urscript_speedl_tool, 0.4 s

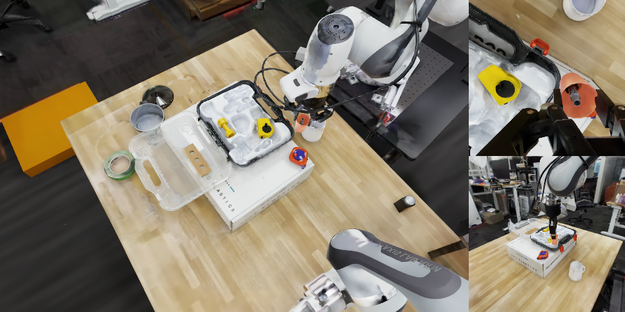R 203 782 522, 2 100 5, 91 1 -41, 40. Camera 1027, 0 89 46, 100 0 0

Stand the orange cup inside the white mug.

speedl(in_tool([0.122, 0.040, 0.062, -0.01, 0.00, -0.29]), a=5)
rq_move(183)
